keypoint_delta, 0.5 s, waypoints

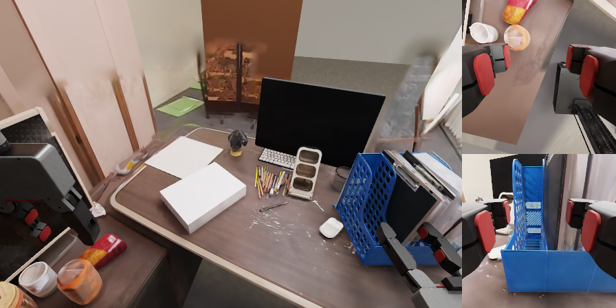R 531 603 402, 0 0 100, 100 0 0, 106. L -436 518 331, -1 100 2, 100 1 -3, 106. Base. Camera 794, 0 60 80, 100 1 0

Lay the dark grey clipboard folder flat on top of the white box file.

R499503505526500500469501501 L500500500500500500500500500 B500500500
